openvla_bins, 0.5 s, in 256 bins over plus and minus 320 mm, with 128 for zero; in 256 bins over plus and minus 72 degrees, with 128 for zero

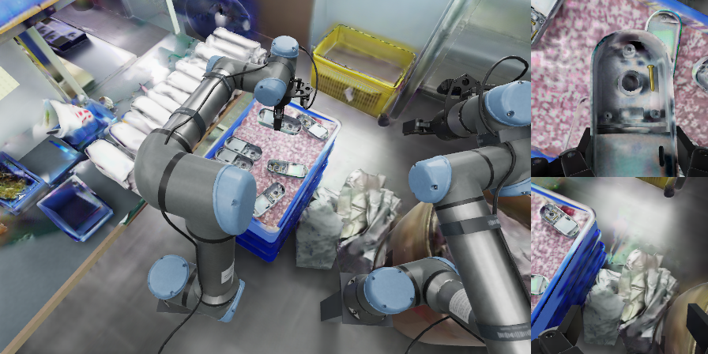R 428 -120 787, 2 1 100, 100 7 -2, 87. L 46 -202 1050, -2 49 87, -10 87 -49, 66. Camera 1046, 1 -49 -87

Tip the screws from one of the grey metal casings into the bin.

128 128 128 128 128 128 254 128 128 128 129 108 92 106
